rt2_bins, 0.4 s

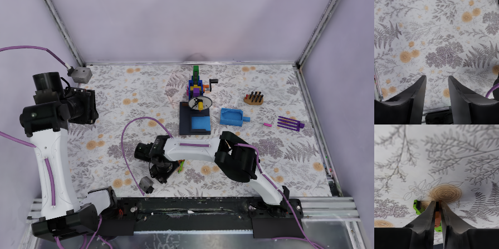R 160 81 17, -1 1 -100, 65 76 0, 9. L 239 327 311, 69 -12 -71, -17 -99 1, 30. Camera -192 20 958, 51 0 -86, -1 -100 0

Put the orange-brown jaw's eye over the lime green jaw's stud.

0 127 127 127 128 129 129 189 128 128 128 128 128 128 167
